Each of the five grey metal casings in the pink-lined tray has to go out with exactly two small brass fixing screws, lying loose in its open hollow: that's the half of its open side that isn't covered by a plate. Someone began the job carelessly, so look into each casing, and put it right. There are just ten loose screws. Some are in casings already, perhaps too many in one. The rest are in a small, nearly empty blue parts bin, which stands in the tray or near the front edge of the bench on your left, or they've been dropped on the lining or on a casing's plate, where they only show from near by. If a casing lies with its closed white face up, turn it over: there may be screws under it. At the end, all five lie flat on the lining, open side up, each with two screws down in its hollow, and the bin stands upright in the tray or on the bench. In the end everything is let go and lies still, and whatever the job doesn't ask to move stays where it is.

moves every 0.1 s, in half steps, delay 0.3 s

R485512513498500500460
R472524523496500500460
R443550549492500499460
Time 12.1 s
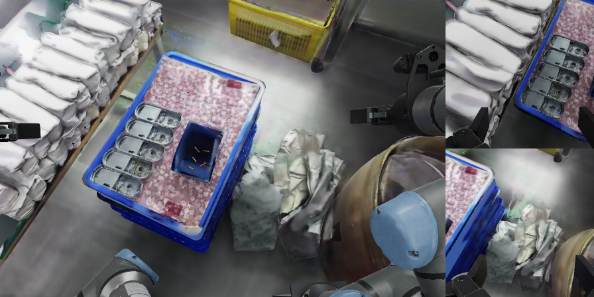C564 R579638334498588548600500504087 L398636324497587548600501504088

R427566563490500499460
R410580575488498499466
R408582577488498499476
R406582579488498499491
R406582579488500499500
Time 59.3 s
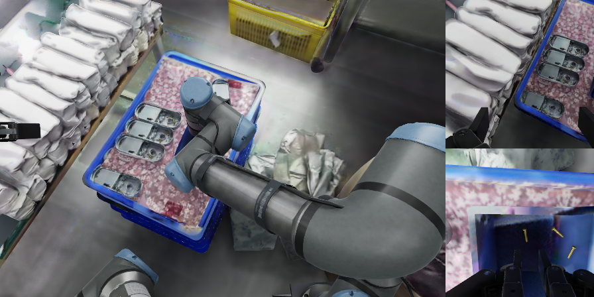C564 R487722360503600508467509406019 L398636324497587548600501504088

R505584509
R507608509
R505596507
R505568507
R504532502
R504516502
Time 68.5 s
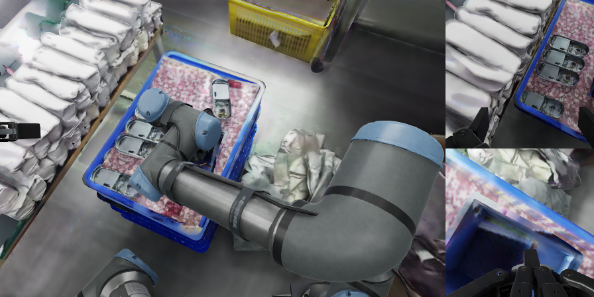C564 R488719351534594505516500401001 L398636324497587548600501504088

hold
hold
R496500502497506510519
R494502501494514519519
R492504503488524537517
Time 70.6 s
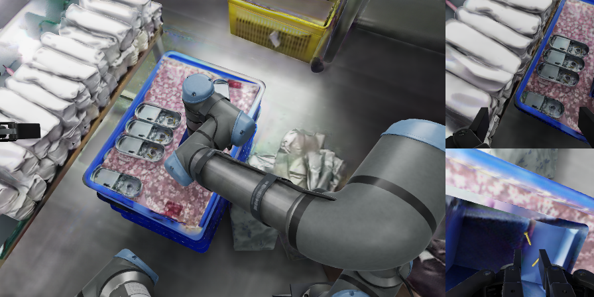C564 R486730351500600491496491400020 L398636324497587548600501504088

R501542494
R500520498
R500512498
R498504500500500500481
R500504500500500500481
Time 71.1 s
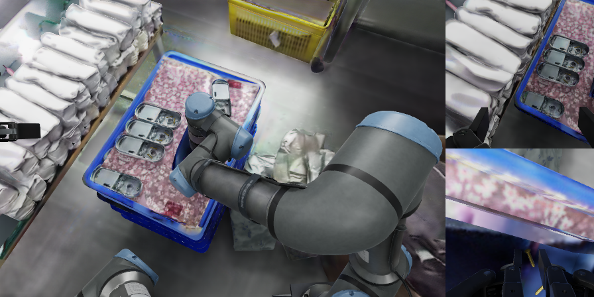C564 R486743350500600491497491400020 L398636324497587548600501504088

R500502500500500500483
R500502500500500500495
R500502498500500500495
R500502498500500500495
R500482500
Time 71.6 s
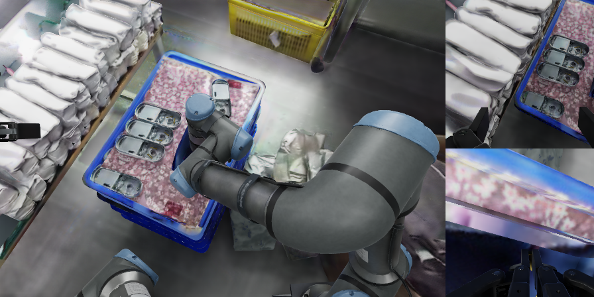C564 R486743350500600491497491400005 L398636324497587548600501504088

R500462500
R498420500
R498394502
R492378499
R490378499
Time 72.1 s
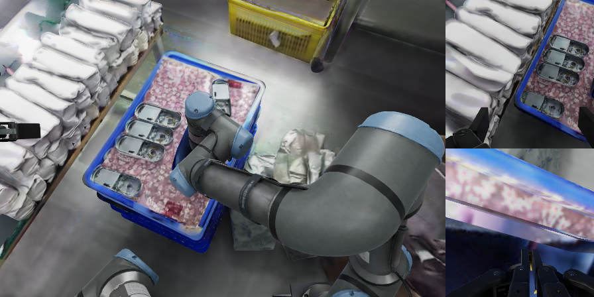C564 R486738350500600491497491400005 L398636324497587548600501504088

R444428480
R401478466504502500495
R370522451506504501495
R372526453506506499495
R372530453506504501495
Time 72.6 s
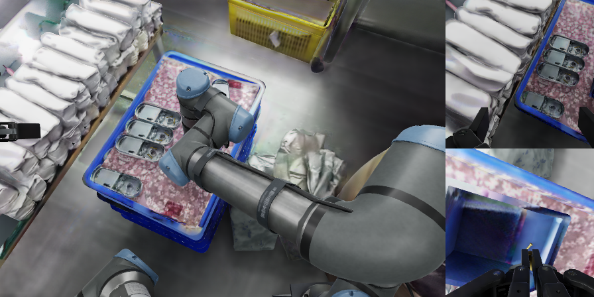C564 R477718347500600492497492400005 L398636324497587548600501504088

R370530455506504501495
R372530453506504501495
R370528453504504498495
R376528453504504498495
R380526456504504500495
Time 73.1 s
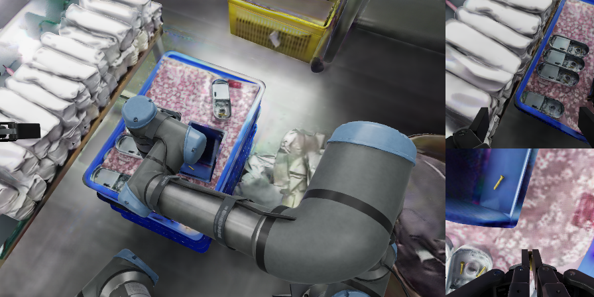C564 R451724337500600496493496400005 L398636324497587548600501504088

R409520467
R432514475504502500495
R469506489
R486502495
hold
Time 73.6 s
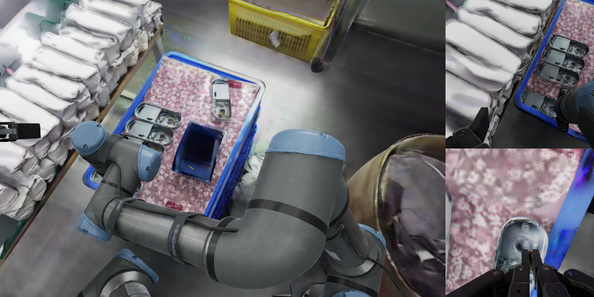C564 R424730327500600499490499400005 L398636324497587548600501504088

hold
R506512501500498500495
R512526497500496500495
R519538496500494500495
R517538496
R510526499
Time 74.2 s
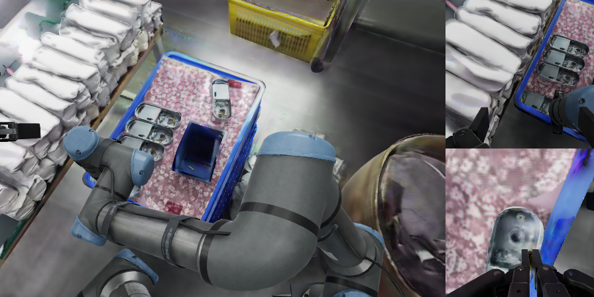C564 R423733326500600500491500400005 L398636324497587548600501504088

R504512500
R502502500500498500514
R502500500500498500508
R506480503500500500508
R510458505498504502500
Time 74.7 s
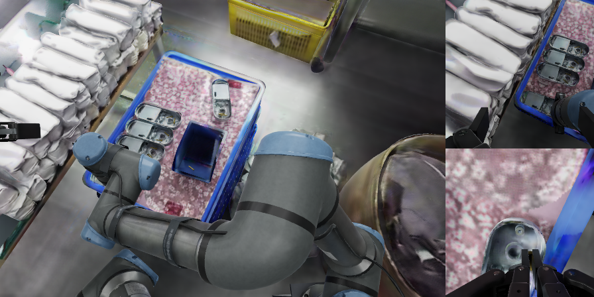C564 R425737325500600500493500400005 L398636324497587548600501504088

R552448525496520504500
R590456541491534505500
R625466557489544505500
R625470557487546505500
R631472559489546505500
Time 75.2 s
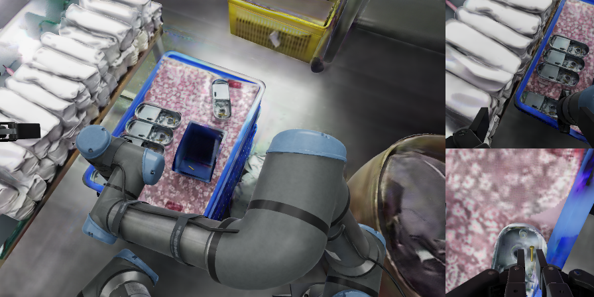C564 R434731329499600497483497401013 L398636324497587548600501504088

R631472559489548505500
R627472559489546507500
R623472557487546507500
R596478544491534505500
R571484531494524501500
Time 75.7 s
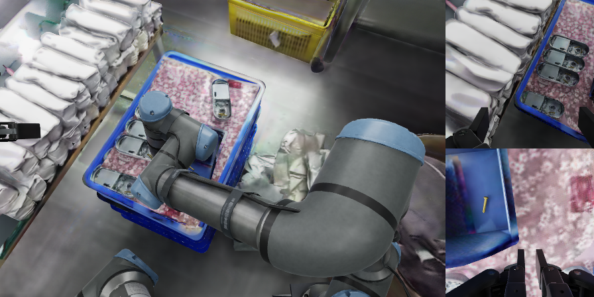C564 R463725343493599490449488415013 L398636324497587548600501504088

R533492513498510500500
R514494505
hold
hold
hold
